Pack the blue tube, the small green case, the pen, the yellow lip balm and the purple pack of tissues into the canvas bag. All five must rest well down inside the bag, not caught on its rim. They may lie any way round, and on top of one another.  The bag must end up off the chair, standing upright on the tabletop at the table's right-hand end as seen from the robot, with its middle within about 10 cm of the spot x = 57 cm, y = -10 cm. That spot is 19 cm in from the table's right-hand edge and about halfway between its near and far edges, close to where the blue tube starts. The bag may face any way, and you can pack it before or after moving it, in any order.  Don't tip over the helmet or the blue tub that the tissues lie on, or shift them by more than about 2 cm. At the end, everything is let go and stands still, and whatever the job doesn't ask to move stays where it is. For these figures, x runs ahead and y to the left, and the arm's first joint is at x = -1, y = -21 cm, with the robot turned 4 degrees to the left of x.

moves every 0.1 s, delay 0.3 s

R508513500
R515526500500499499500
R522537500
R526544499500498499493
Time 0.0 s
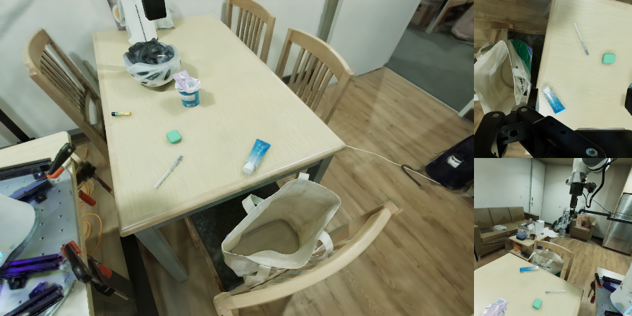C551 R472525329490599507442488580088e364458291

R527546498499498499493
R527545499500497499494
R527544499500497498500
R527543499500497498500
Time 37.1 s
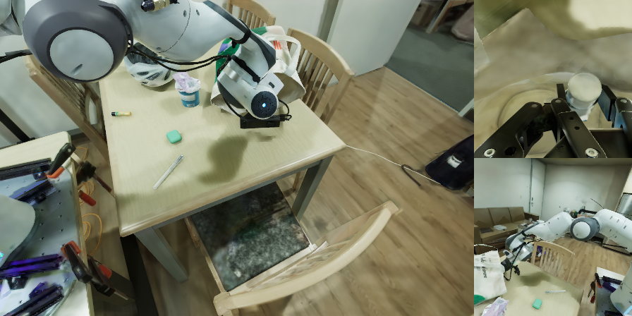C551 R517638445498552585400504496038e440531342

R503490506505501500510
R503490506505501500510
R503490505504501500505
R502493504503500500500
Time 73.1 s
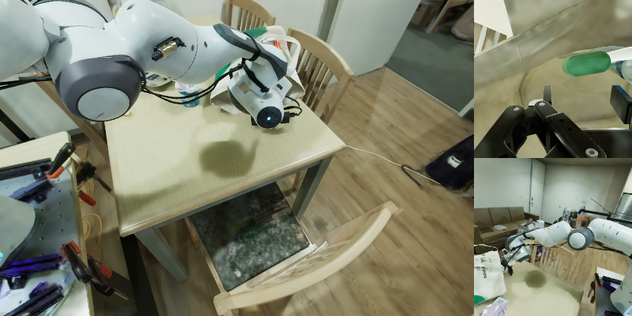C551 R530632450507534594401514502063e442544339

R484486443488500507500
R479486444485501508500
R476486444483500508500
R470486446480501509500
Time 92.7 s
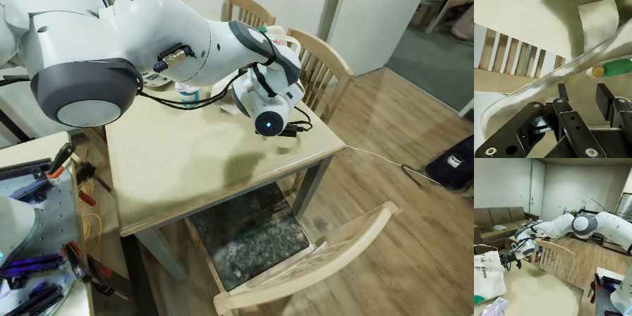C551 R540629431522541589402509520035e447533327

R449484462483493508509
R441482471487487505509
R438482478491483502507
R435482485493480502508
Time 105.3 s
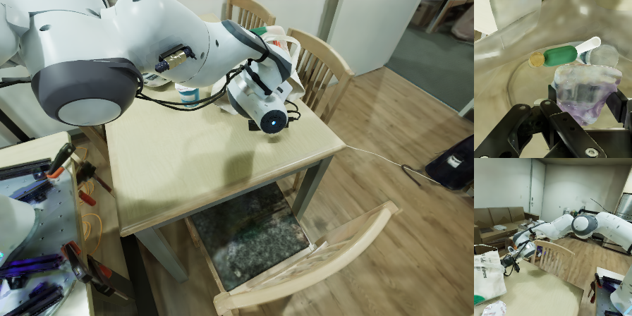C551 R523628443498534594401510494055e447536329

R502493516507500500490
R502493515507500500490
R501494515507500500490
R501494512506500500490
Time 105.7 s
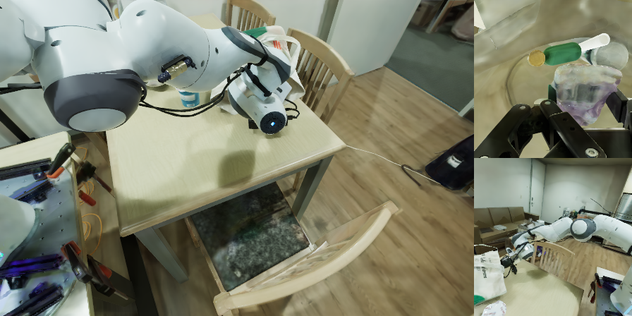C551 R524629447498530595401510495055e446540331

R500495510505500500490
R500495508504500500533
R499495507503500500533
R499494506503500500533
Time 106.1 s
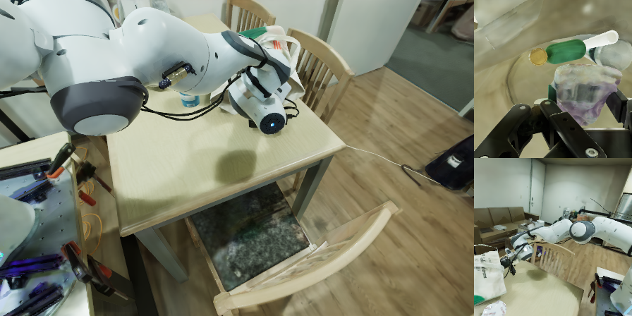C551 R524628449498528596401511495055e446543332

R499494506503500500526
R500494504503500500517
R501496502502500500509
R501498500
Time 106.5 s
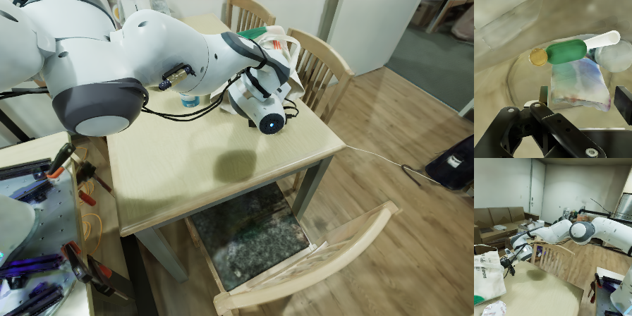C551 R524628450499527596401511496074e445544332

hold
hold
hold
hold
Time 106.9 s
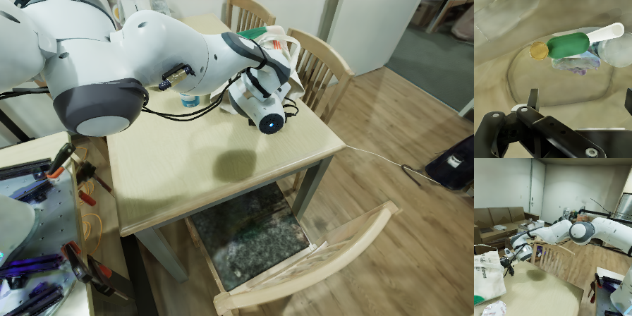C551 R524627451499525597401511496087e445544332

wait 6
R500499484497500500494
R501497469495500501494
R501496457493500501495
R498493449491500502494
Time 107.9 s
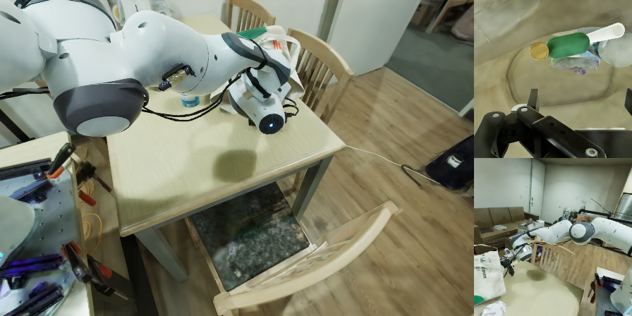C551 R524627451499525597401511496087e445544332

R495490445489499502494
R490490447489498502494
R487490451493499509500
R484492455498500516500
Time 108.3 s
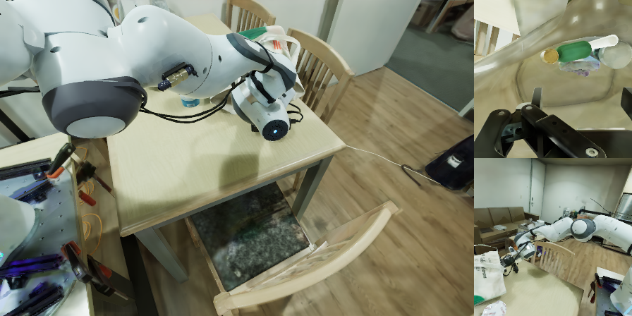C551 R528627439501529596400510498075e448538326

R483493459502502522494
R484493461505503525494
R484490465506503527492
R485485470507504527500
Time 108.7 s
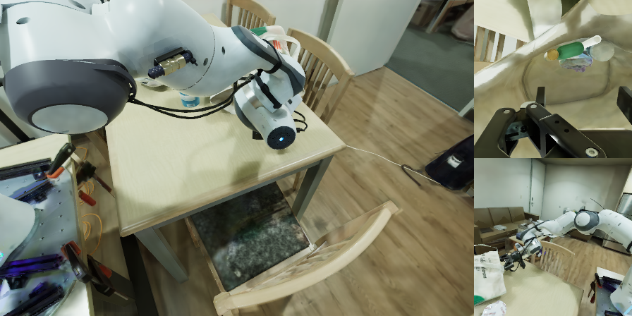C551 R528625427499530596400500499074e449531318

R486481478505504528500
R486479484502503528500
R485476490500503529500
R484474493500503529500
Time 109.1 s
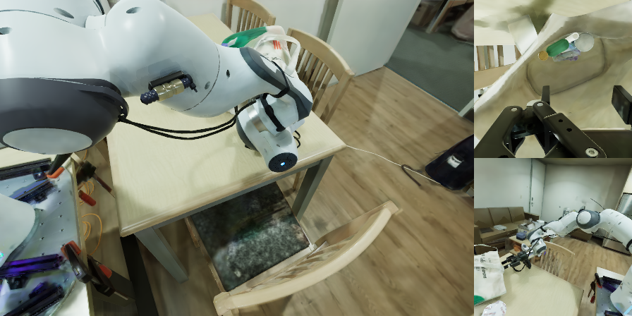C551 R526624418497521598402478502066e451529312

R483472494499503529494
R483471494499503530494
R483471495499503530493
R483471496500503530500
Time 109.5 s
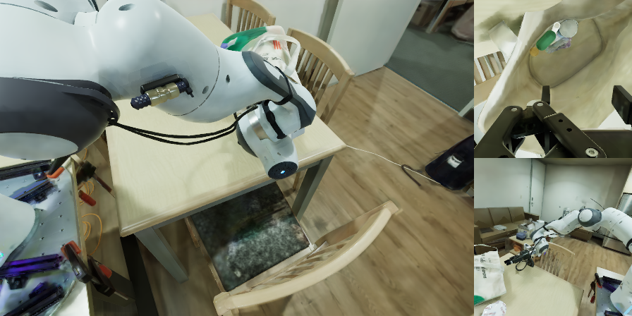C551 R525619414497516599412453505065e451527308

R483474500500503529500
R483477503500503528500
R484483507499502523495
R486488509499501517495
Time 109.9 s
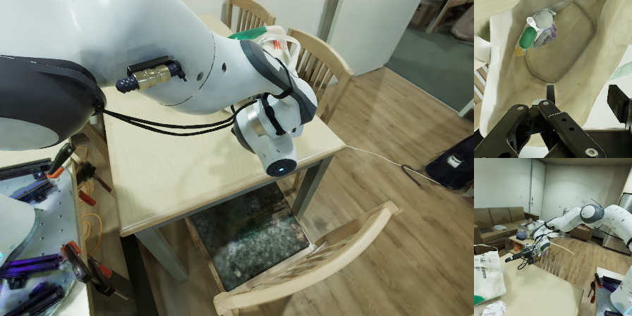C551 R523613414496513599428431506058e450522307

R488492510498501513500
R490494510498500510500
R491496510498500509500
R492496511497500509500
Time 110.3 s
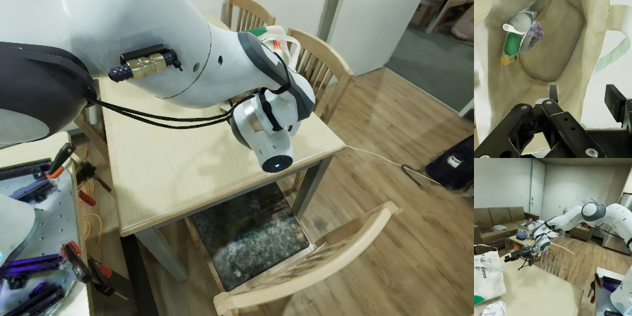C551 R521609416497510599443418506053e449519306

R493497512497501508500
R494498509497501507500
R495498507497500505500
R496499504497500504500
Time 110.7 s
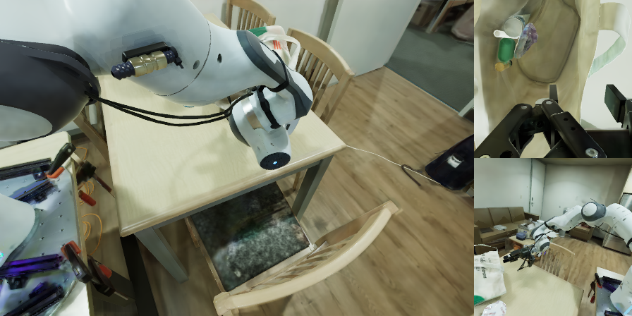C551 R520608418496509600450414506053e449519307

R497500503497500503500
R497499503497500503500
R497499503497500503500
R497500503497500502500
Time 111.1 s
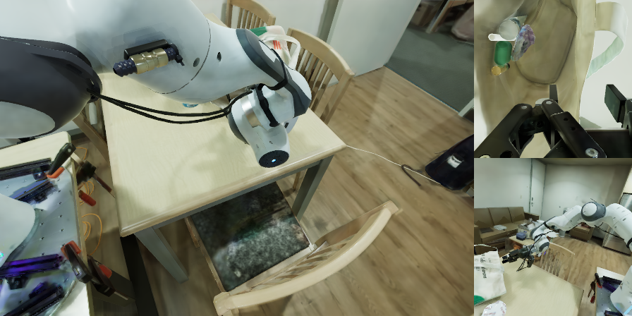C551 R519608419496508600451413505053e449519308

R497500502497500501500
R497499500
R497499499
R498499498
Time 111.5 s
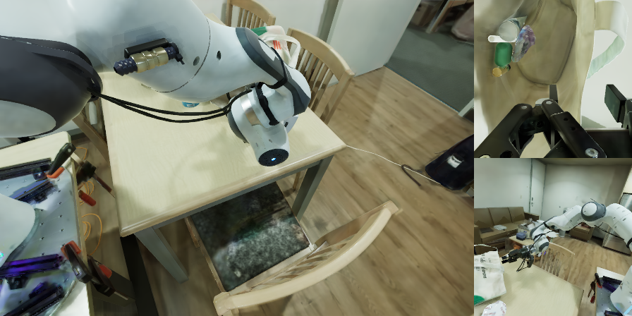C551 R519608420497509600453412506053e449519308

R498500498
R499501498
R499501498
R500501498
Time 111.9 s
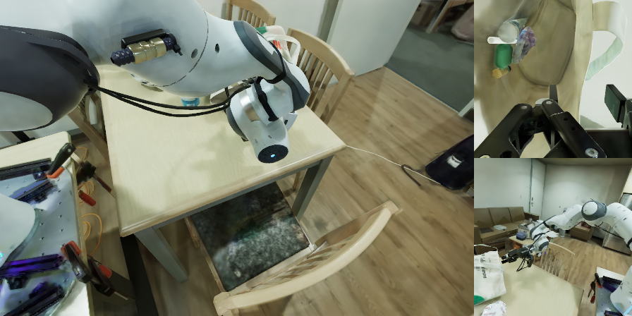C551 R519607421497511599454412508053e449517308

R501501498
hold
hold
hold
hold
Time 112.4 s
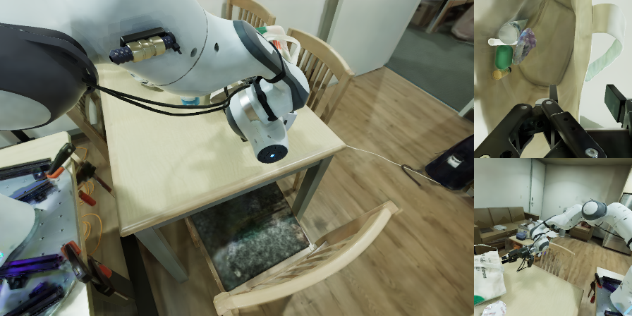C551 R518607420497511599454412508053e449517308

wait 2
R498500512500501500500
R497500522
R496501528501503500500
R498501526501503500500
R501502524501504500500
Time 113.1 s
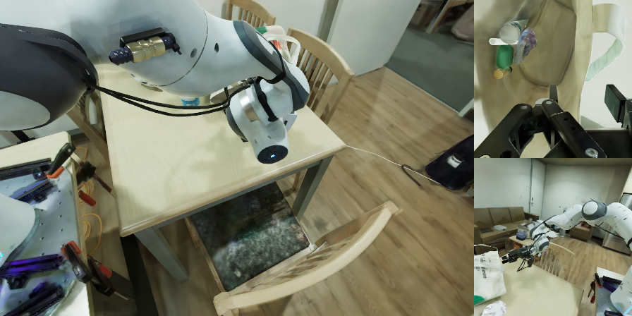C551 R518607421496511599454412508053e449517309

R504503520501505499500
R506503518501505499500
R507503517502505499500
R507503517502505499500
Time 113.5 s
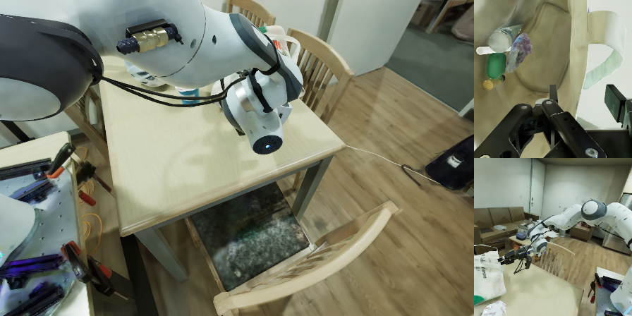C551 R515607427496512599454412509053e448517311

R507503517502505499500
R507504517502504499500
R508504517502504499500
R509504514502504499500
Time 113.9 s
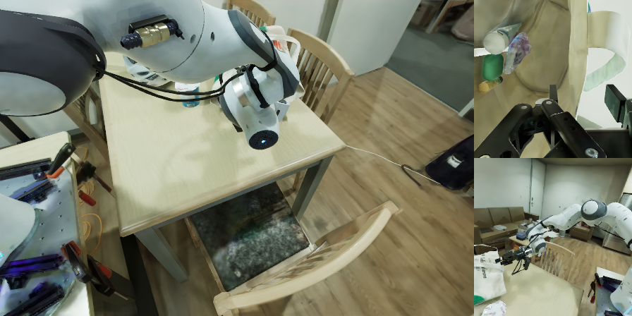C551 R515607430498512599454412510053e448517313

R510504511502504499500
R510504508502504499460
R510504507502504499460
R510503507502504499460
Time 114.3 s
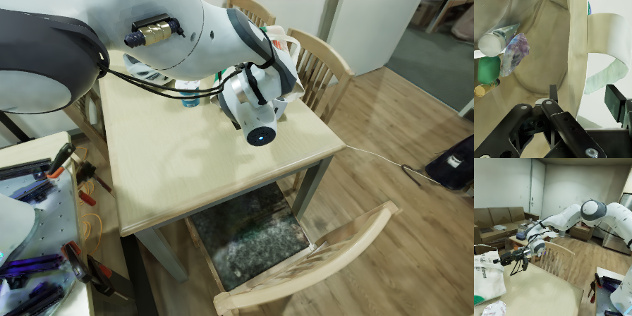C551 R514607433498512599454412510053e448517314

R510503507502504500460
R508503506502503500468
R505503505501502500477
R503500504501501500486
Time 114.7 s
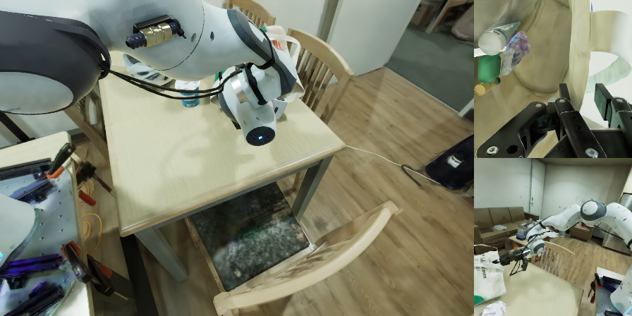C551 R515607433499512599454412510028e448518314

R502499502500500500488
R500499501500500500488
R500499500500500500488
hold
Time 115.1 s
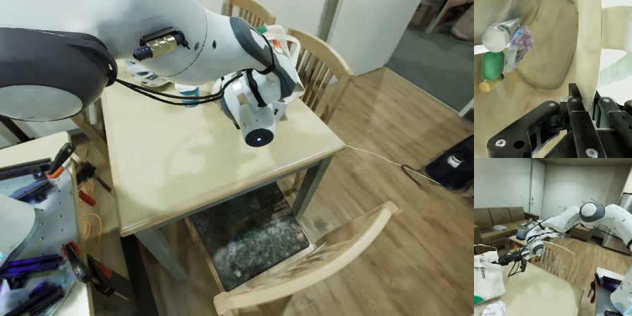C551 R517608434502510599454412510012e449520315

hold
hold
hold
hold
